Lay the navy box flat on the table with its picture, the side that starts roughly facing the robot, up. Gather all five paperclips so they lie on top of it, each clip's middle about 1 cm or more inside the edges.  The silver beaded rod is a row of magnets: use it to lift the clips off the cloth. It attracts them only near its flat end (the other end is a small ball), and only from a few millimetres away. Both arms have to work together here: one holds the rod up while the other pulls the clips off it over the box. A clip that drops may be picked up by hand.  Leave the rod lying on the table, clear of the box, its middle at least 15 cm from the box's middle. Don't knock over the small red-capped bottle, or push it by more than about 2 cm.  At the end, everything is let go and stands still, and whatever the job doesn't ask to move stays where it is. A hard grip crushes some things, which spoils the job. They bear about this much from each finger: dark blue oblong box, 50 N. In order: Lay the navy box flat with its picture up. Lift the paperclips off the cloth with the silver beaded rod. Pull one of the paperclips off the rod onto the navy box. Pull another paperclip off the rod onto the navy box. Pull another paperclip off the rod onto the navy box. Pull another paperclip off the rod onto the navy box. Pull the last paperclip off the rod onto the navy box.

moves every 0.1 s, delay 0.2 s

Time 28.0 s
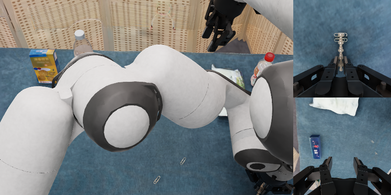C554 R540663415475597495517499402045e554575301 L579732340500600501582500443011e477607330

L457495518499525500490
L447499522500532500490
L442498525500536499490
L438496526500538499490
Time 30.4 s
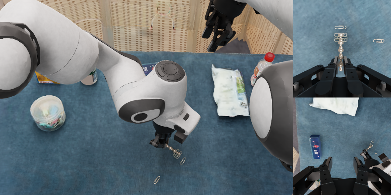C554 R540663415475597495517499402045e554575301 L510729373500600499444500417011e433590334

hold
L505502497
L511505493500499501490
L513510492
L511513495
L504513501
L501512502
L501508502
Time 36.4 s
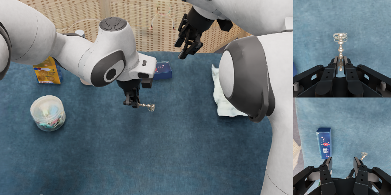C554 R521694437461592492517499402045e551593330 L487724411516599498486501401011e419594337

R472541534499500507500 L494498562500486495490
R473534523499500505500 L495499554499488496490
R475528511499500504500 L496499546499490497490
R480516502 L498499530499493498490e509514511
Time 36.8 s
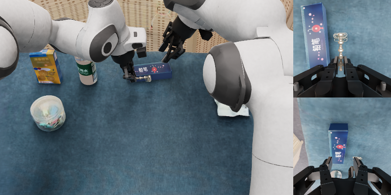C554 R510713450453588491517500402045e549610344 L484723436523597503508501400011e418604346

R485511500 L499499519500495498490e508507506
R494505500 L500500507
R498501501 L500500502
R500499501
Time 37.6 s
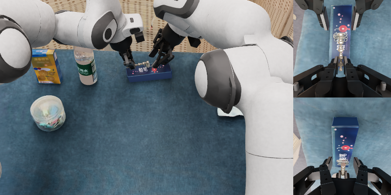C554 R503721451451587491517499402045e547618348 L484722448525597504518500402011e420610350

hold
R497502499
R494505498
R490509497
R487511498
R488510498
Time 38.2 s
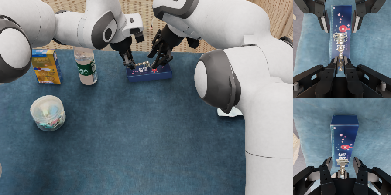C554 R501722451450586490517499402045e547618348 L484722448526597504518500402011e420610350

R491507499
R496503500501500499475
R499501501501500499475
R500500501500500500478
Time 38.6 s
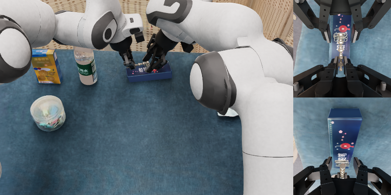C554 R497725450450586491517500402042e545620349 L484722448526597504518500402011e420610350

R501500500500500500487
R501500500500500500493
R501500500500500500493
R501500500500500500493
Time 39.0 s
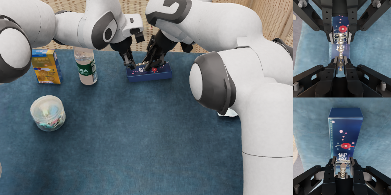C554 R497725450450586491517500402027e545620349 L484722448526597504518500402011e420610350

R502503500
R504507501
R506509501
R508509502
R504505502
R502504501
R501504500500500499514
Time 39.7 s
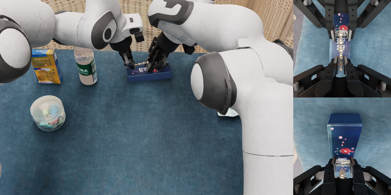C554 R499728450450586491517500402027e546621350 L483722448526597505518500402011e420610350

R501504500500500499511
R501504500500500499511
R500503500
R500503500
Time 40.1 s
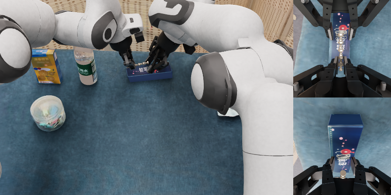C554 R499728450450586491517500402037e546621350 L484722448526597504518500402011e420610350

R500503500
R500502500
R500502500
R500502500
R500502500
R500502500
R500502500
R500502500
R500502500
R500502500
R503498501 L495496499
R506494501 L490493497
R514483503 L493496485500500501490
R520472503 L500501474499501501490
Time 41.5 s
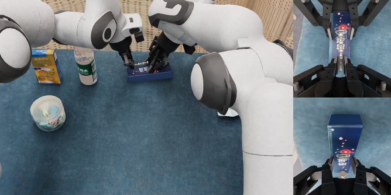C554 R499728451451587491517500401038e546621349 L483722448525597505518500402011e420609350

R525458504 L506510457499501503490
R528454504 L504514448499500504490
R525459503 L488518441500499505490
R521466502 L475519443500499504490
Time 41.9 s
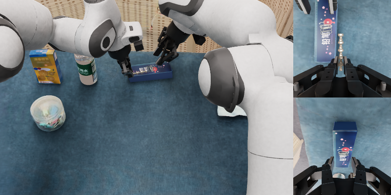C554 R508717453451587491517500401038e549616348 L482723435522598503517499401011e419603345

R512478501 L462517456500500504490
R507485501 L461514468500500503490e496486484
R502492500 L473511483e500493493
R500496499 L485511489500500501490
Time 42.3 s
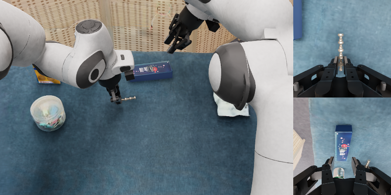C554 R516705454451587491517500401038e553612346 L470731415515599502518499402011e418594337

R499497499 L496512496
R499497499 L500512500
R499497499 L501508502
R499497499 L501503502
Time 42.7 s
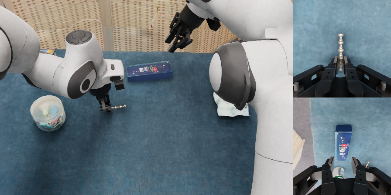C554 R516704454451587491517500402038e553612345 L464735410514599502518500402011e418593336

R499497499 L500499502
R500498499
hold
L500500501500500500521
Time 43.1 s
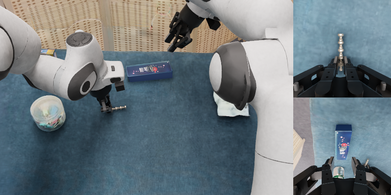C554 R516704454451587491517500402038e553611345 L464736411514599502518500402011e418594337

L500500501500500500521
L500495500500500500521
L500491500500500500511
L500476500
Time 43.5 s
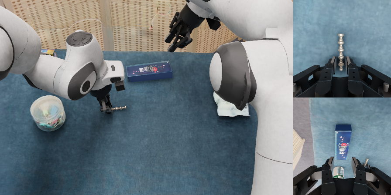C554 R516704454451587491517500402038e553611345 L464736411514599502518500402030e418593336

L500466499
L499461498
L500463497
L501475497
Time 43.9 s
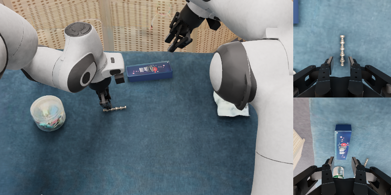C554 R516704454451587491517499402038e553611345 L464726412513599503518500402032e419589331

L500483498
L500495498
hold
hold
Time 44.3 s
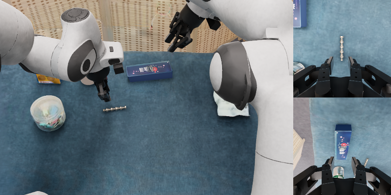C554 R516704454451587491517500402038e553611345 L464717411513599503518500402032e420584325

hold
hold
hold
hold
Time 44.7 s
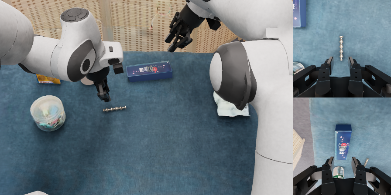C554 R516704454451587491517500402038e553611345 L464717411514599502518500402032e420584324

hold
hold
hold
hold
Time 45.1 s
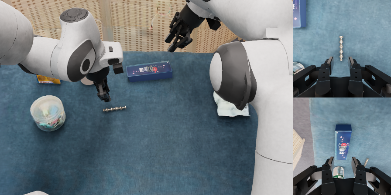C554 R516704454451587491517500402038e553611345 L464717411514599502518500402032e420584324

hold
hold
hold
hold
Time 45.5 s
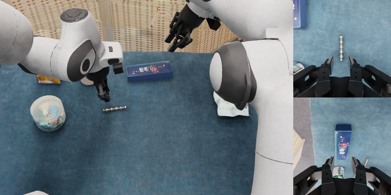C554 R516704454451587491517500402038e553611345 L464717411514599502518500402032e420584324

hold
hold
hold
hold
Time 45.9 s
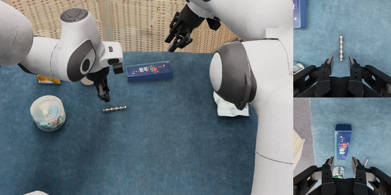C554 R516704454451587491517500402038e553611345 L464717411514599502518500402032e420584324

done
